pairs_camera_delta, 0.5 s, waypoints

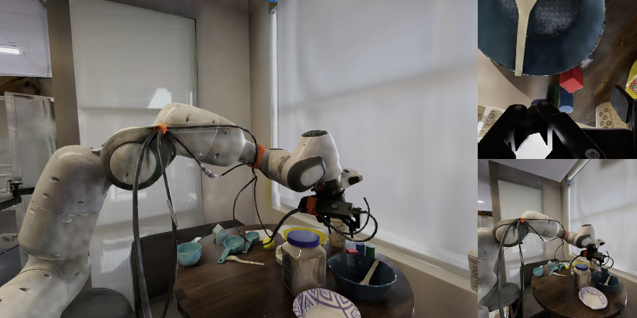R 324 231 730, 36 87 33, -72 4 69, 61. Camera 427, -2 -100 -7

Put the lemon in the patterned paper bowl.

position x=-160 y=+14 z=+146 rotation rx=-22.6 ry=-26.2 rz=+0.4 grip=+1
